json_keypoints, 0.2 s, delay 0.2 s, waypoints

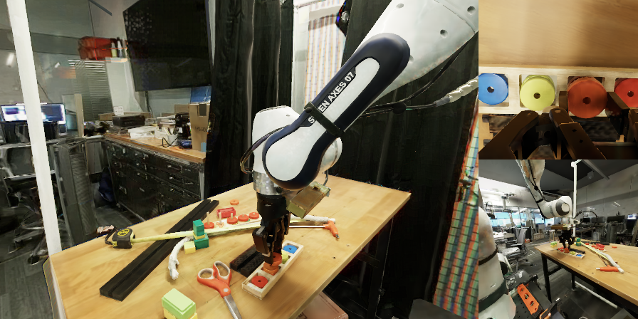R 456 65 53, -2 -1 -100, -15 99 -1, 35. Camera 133 473 423, 70 -66 -25, -69 -72 -3
{"arm": {"points": [457.8, 66.2, 172.7, 459.6, 37.6, 52.9, 451.4, 92.4, 52.6]}}

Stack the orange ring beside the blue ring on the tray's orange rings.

{"arm": {"points": [461.7, 69.4, 171.3, 463.8, 59.8, 51.3, 460.8, 79.7, 51.3]}}
